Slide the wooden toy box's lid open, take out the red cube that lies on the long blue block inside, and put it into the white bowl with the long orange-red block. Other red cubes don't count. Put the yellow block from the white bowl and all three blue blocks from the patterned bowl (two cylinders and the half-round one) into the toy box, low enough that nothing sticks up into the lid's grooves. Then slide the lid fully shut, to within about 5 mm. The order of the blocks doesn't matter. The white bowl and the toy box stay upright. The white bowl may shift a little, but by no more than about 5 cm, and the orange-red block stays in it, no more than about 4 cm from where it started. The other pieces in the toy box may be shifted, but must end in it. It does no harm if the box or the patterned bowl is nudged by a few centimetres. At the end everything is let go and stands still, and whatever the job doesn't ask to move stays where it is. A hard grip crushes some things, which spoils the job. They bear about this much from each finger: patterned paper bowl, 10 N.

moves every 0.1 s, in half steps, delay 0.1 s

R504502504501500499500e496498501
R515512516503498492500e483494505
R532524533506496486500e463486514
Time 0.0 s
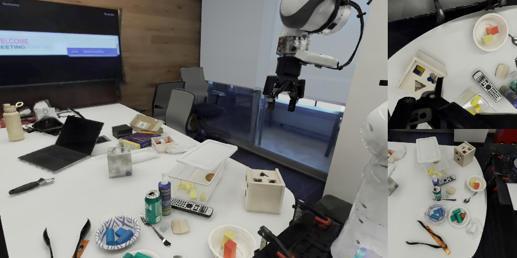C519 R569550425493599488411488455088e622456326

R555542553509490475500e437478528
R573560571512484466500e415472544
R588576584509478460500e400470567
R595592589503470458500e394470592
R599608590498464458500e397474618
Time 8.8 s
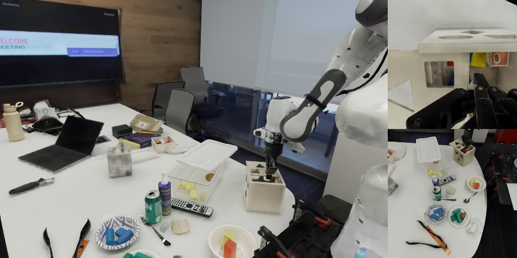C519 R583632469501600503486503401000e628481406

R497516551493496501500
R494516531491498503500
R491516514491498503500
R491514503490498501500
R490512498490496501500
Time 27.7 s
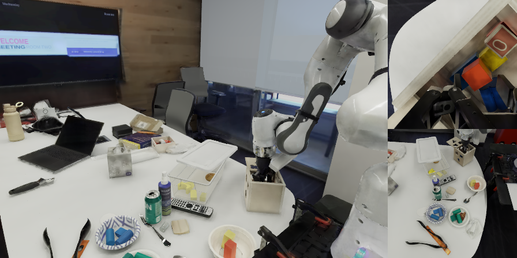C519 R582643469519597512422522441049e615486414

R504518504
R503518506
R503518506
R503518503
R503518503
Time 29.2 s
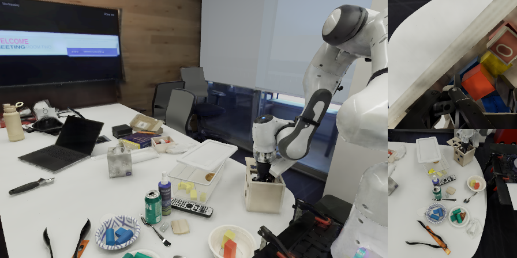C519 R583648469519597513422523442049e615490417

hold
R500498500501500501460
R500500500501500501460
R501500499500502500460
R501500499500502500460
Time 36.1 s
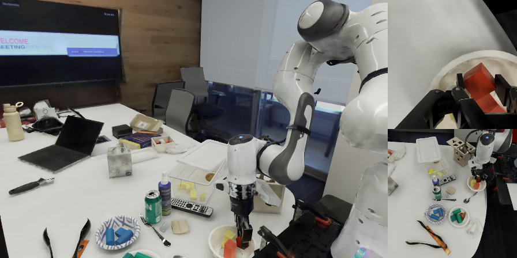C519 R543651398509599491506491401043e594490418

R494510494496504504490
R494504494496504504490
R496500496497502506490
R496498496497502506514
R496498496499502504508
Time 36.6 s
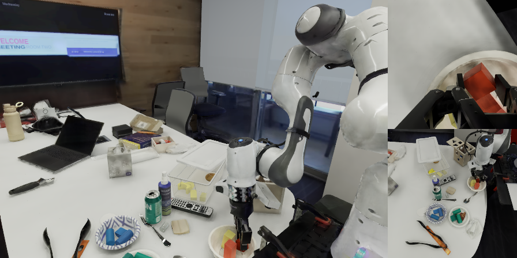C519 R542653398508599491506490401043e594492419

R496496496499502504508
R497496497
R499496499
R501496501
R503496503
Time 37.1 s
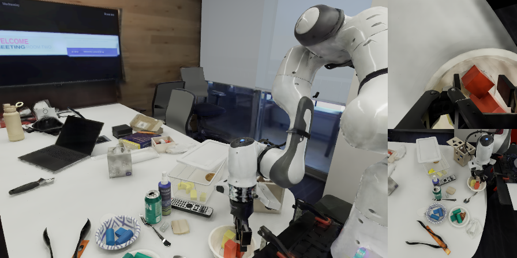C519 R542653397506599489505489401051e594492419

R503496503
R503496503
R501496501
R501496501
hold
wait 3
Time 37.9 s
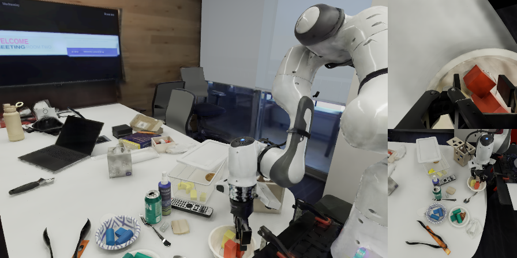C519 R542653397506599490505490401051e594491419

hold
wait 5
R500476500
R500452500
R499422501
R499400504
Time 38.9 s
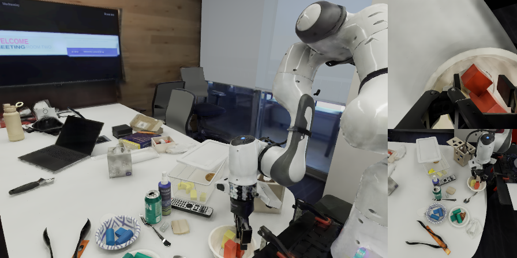C519 R541649397506599490504490401051e595488417

R498406513497474511500
R500422520496450524500
R500446523493430535500
R496464524488418542500
R487474524484412547494
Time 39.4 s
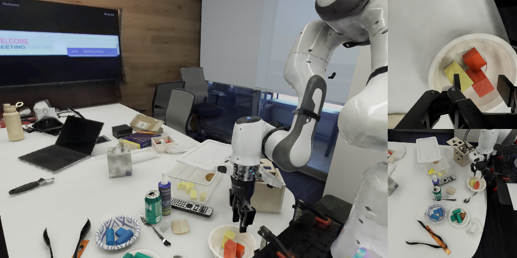C519 R539636400496599489534491406051e603478410

R476480524484408549494
R467484518484418547495e641574530
R462488512484430544500e633584530
R469494505487454532500
R472500503490474521500
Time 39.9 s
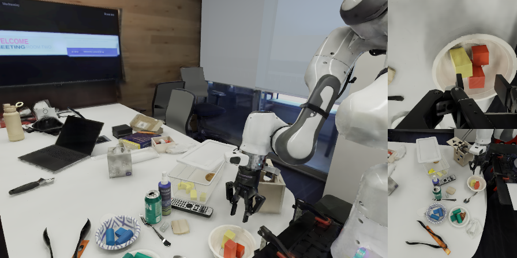C519 R539632404481596478572498431044e620482411

R476502501491486511500
R477502503494490506500
R480500505496492504500
R484500507496494504500
R489502508
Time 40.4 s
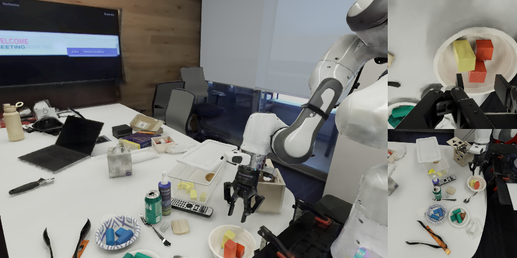C519 R537632404479595475576500435044e625486412

R493502504
hold
hold
hold
hold
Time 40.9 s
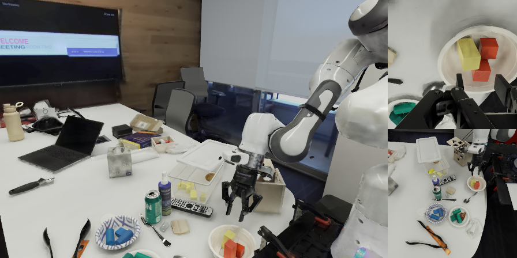C519 R535633404477593473577500436044e627489413

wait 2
R504500501
R504500501
R504500501
R504500501
R501520510503486497500
R500538517503472497500
R494554514501474499500
R484564504499482501500
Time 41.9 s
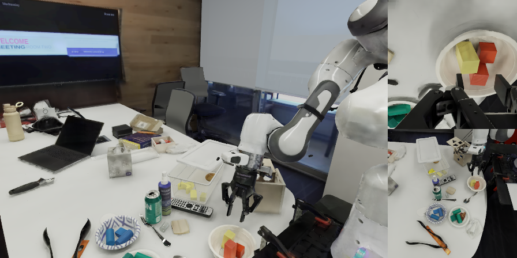C519 R536635406482595473582500443044e626491415

R483566491497490503500
R485566484497494503500
R485556484
R485546487
R483538489500504506500
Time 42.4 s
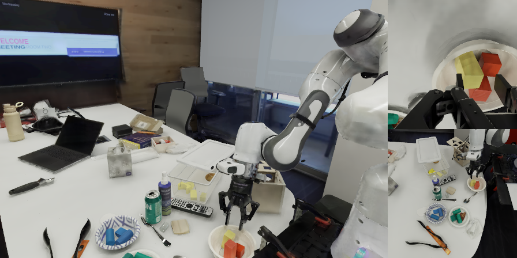C519 R535643405484594471585498448044e622497419

R483536491500504506500
R485534490500504506500
R483534489500504506500
R483526491500504506500
R485520493500504506500
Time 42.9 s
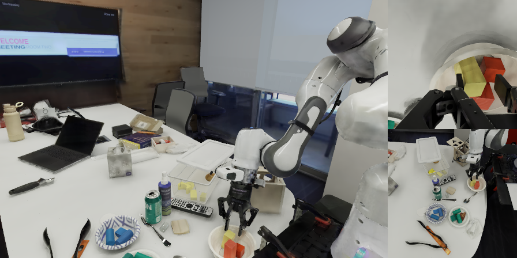C519 R535647403485594471585498448044e620500422

R486514494500504506500
R487512496500506506500
R487512496500506506500
R487512496500504506500
R490510496500504506500
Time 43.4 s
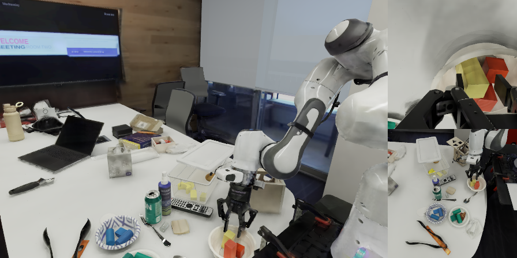C519 R534648403484594471585498447044e619502422

R493508496
R496504499
hold
hold
hold
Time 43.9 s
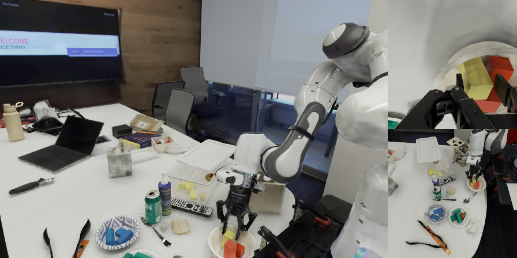C519 R533650402481594471584500446044e619504423

hold
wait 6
R501498499500498500460
R501498499500498500460
R501498499500498500460
R501498499500498500469
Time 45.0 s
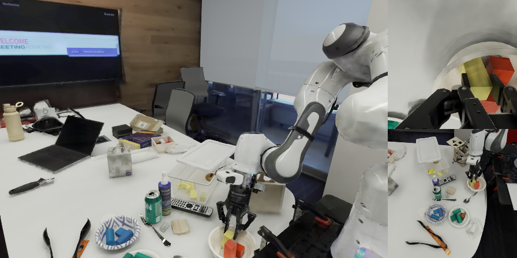C519 R533650403481594471584500446031e619504423

R503498500500498500469
R503498500500498500469
R503484500
R503470500
R503444500
R507422499
R517400500
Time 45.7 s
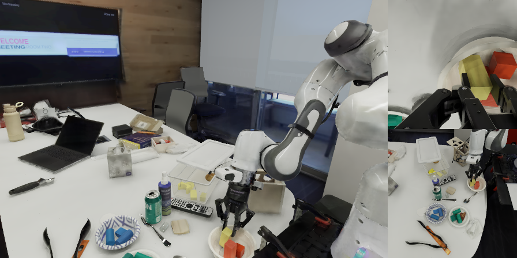C519 R530645403479594471584502446031e621500420

R527388502
R546376522499504493490
R563370539497506494490
R580368556497508494490
R586370565496510496490
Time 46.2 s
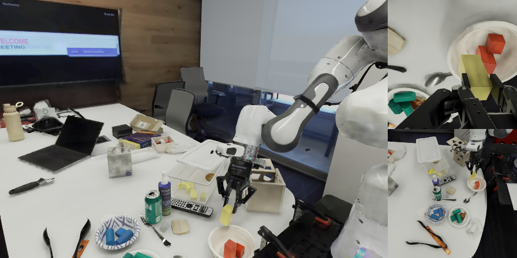C519 R534622410479594472582502443031e633487408

R594392579496512499490
R595414589494514500490
R597448601493514501490
R594470613491514503490
R589486623490514504490
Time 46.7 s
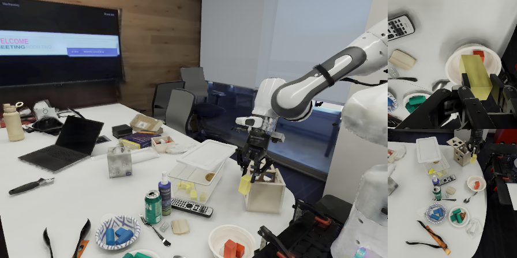C519 R553608428478594474576500435031e648480392

R585492627490514507490
R584498628487516510490
R582502627489516511490
R582504627487516513490
R582504627487516513490
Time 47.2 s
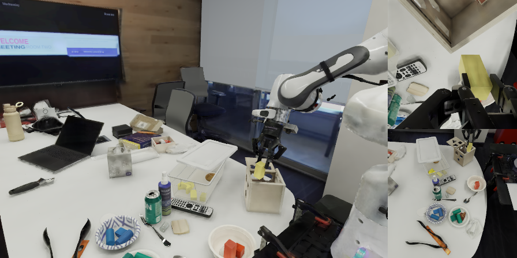C519 R569608450477594476570499428031e652484391

R572506617487514513490
R561506605487512513490
R537508575489508511490
R519506551490504510490
R503506525490500510490
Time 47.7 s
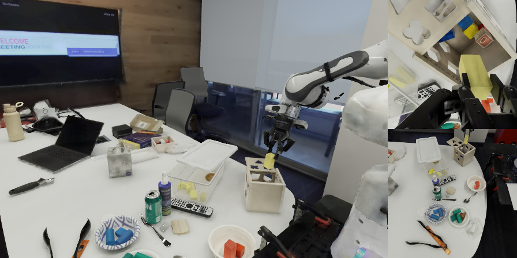C519 R584608471472593476562499422031e656491394

R496504510491500508490
R496502501491498508490
R496502499491500506490
R499502499491500506490
R499502499491500506490
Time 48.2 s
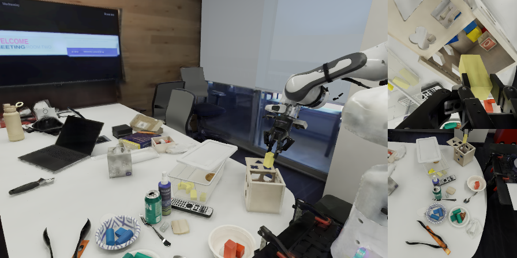C519 R584608472471592475562499422031e656493396

R499502501494498506490
R499502501496498504490
hold
hold
hold
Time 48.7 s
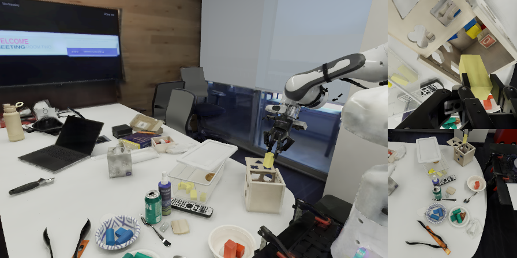C519 R584609472469591472563498422031e656495397

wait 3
R497520494504502501490
R492540491507504501490
R483560486507504501490
R475574483510504502490
R468580481508502500490
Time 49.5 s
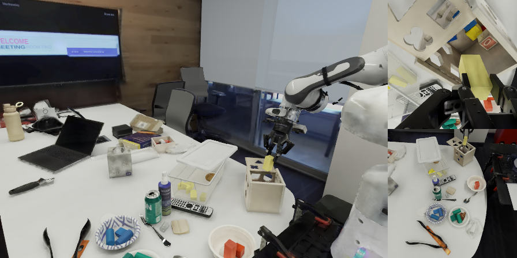C519 R583613470468591472562498422031e656496398

R463582483507504501490
R462580484506504500490
R463578485506506500490
R463576485506506500490
R463576485506506500490
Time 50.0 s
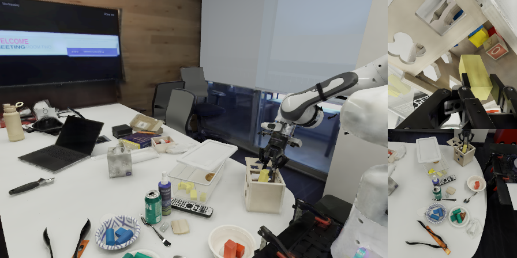C519 R579628466468591472564499423031e655502402

R466566488506506500490
R469558491507506501490
R475546497508506500490
R479536501508506500490
R480532500506506500490
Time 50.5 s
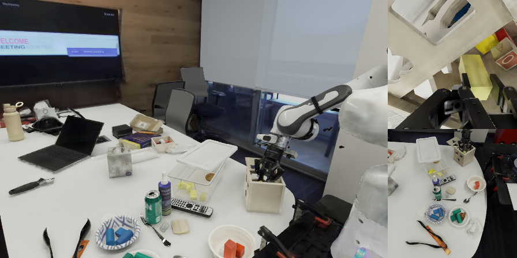C519 R574640462468591472564499423031e654509407

R480528500506506500490
R480530503506506500490
R479530501508506500490
R479532501508506500490
R479530501507506501490
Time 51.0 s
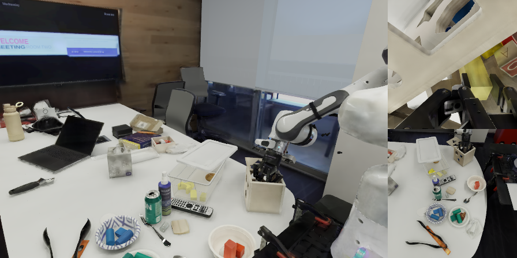C519 R573644461469591472564499423031e653511408

R480522503506506500490
R484514507506506500490
R489508508507506501490
R490504510507506501490
R491504508507506501514
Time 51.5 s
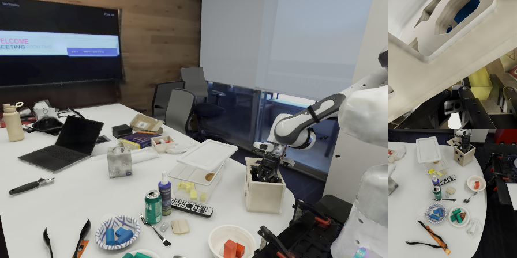C519 R572647460469591472564498423031e653513409

R490504507507506501508
R490504504506506500508
R492502500
R494500497
R499498496
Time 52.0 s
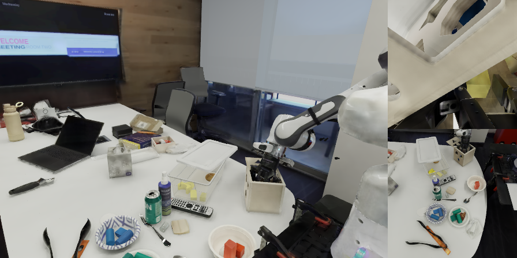C519 R571648462468592476561501421038e653514409

R501498496
R501496496
R503496497
R504496499
R504496499
R504496499
R504496499
R503496500
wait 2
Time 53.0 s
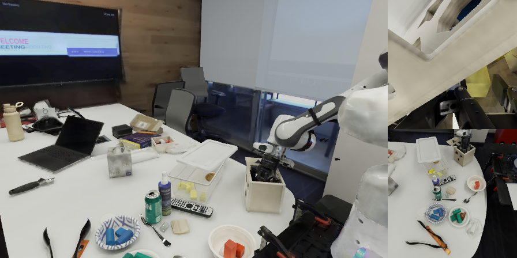C519 R571648461468592476561501421038e653513409

hold
hold
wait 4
R504484504
R508470509
R514454511
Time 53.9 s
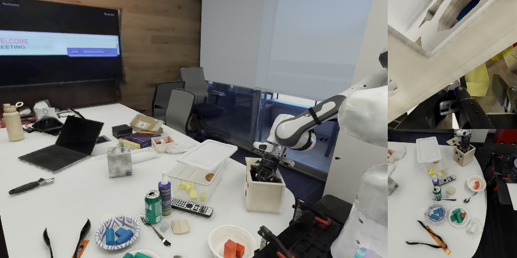C519 R571646462468592477561502421038e653512408

R521446510
R531426509
R537412509494498500500
R547388513494496500500
R552372516494496500500
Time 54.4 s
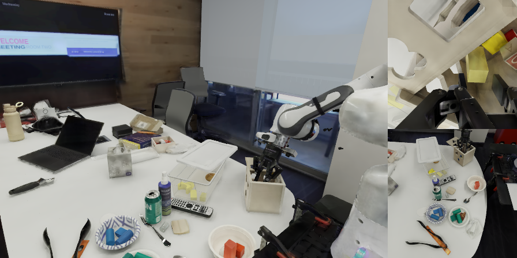C519 R574635466467592479560503420038e655507405

R517378497492510497500
R479392476489526494500
R427432446485542490500
R392466424482554487500
R372490418482562484500
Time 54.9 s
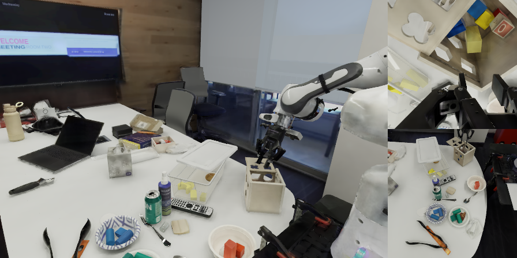C519 R571616466466592480548498412038e654495398

R366500418483564483500
R371502425485566481500
R378504432486568480500
R382504439487568479500
R382504442487568479500
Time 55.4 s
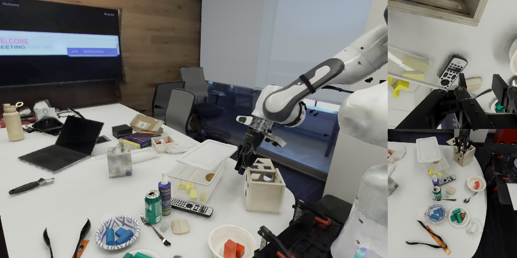C519 R543616449466592483510485402038e639486404

R382502445490570479500
R380502446490570479500
R379500448490570479495
R377500449490568479495
R376498451492568480500
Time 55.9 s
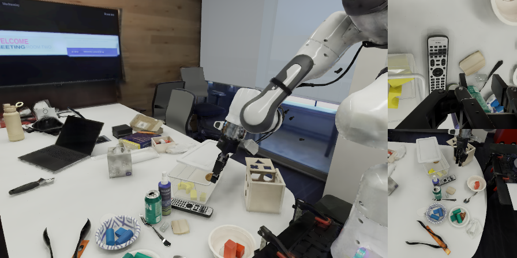C519 R518617434470594487467477409035e612477407

R373498453492570480500
R369498458492570480500
R365500456490570482500
R359504459489570483500
R359512459489570483500
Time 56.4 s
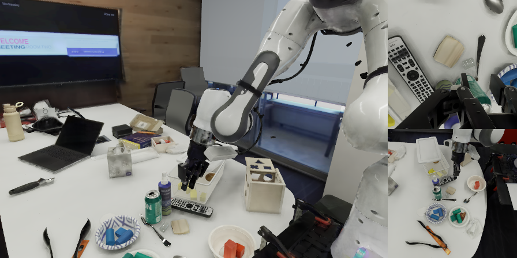C519 R491617420476597492427477436033e582473401

R359528465489564483500
R359542470489556483500
R355560477489538486500
R353578484490522490500
R353596496492512491500
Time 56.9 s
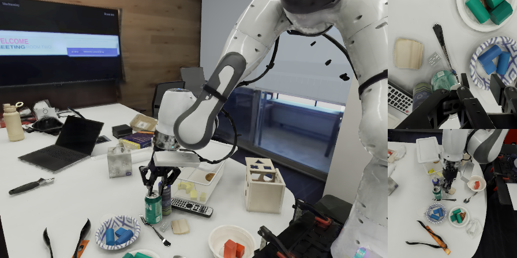C519 R464618411479598495410479461033e561479394

R356610504494508491500
R363612508494506491500
R370610510494504491500
R399592512497504491500
R426576513497504491500
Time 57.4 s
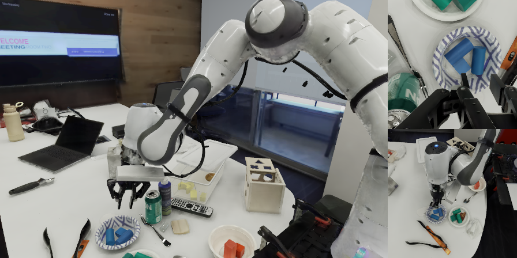C519 R441630409479598493410478463033e546495395

R459558512497504491500
R480544511497504491500
R494534511500502492500
R500530508499502490500
R503528506499502490500
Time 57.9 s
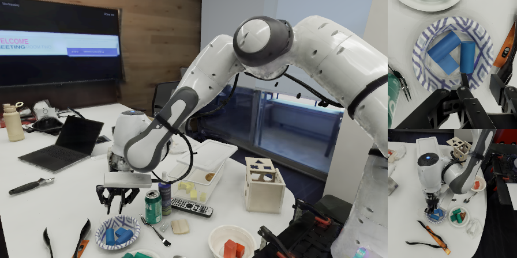C519 R435634410478597493409477464033e541503396

R504528504499502490500
R503526503499502493500
R501520501
R500510500
hold
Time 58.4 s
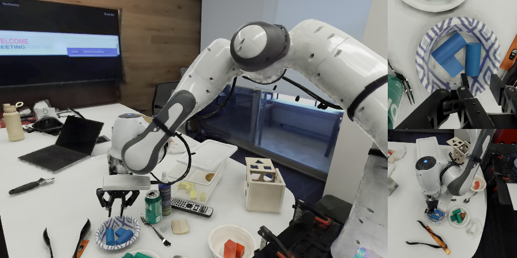C519 R436638411482598493408481465033e540506396

R499496501
R501494501
R501494499
R503496497
R503496497
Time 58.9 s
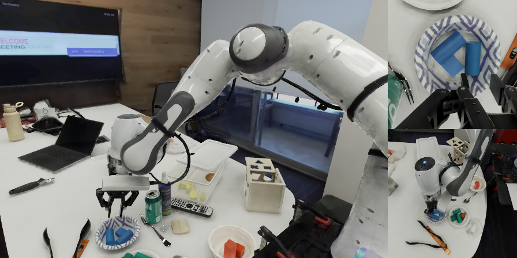C519 R435638411482598493408481465033e540506395

R503496497
R503498497
R503498497
R504498499
R507504501504478496500
R511510503509458492500
R513516510514434486500
R510522516517418483500
R504528516517410483500
R498536516516406482500
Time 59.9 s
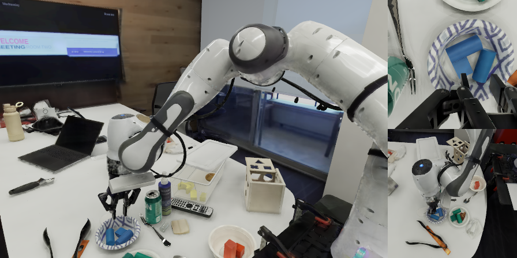C519 R439639412493600495422492438033e539507395

R493556515511430489500
R487572513506456494500
R486580511503476500500
R487580513501486501500
R486568514501490501500
